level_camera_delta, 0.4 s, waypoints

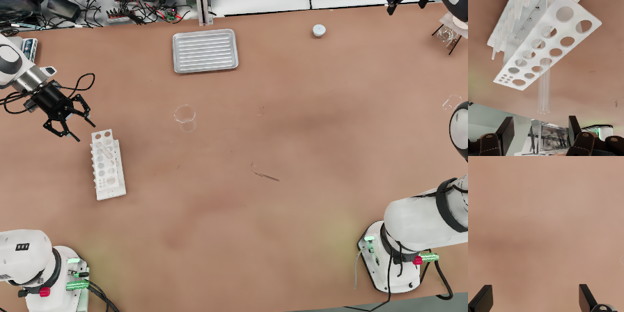R 458 771 753, 0 100 -3, 97 1 25, 88. L -463 1012 508, 60 64 -48, 62 0 78, 58. Camera 1223, -1 92 39, 100 1 0

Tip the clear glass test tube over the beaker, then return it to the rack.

L519540489500500500501
